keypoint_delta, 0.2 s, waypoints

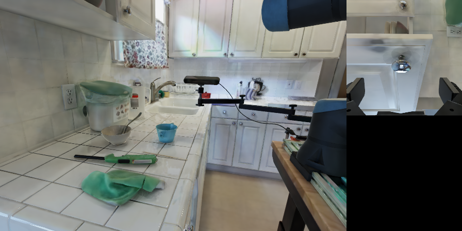R 78 -214 345, -81 0 58, 0 100 1, 85. Camera 304, 1 25 97, 100 -2 0

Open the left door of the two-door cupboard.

R512499495500496500499505499
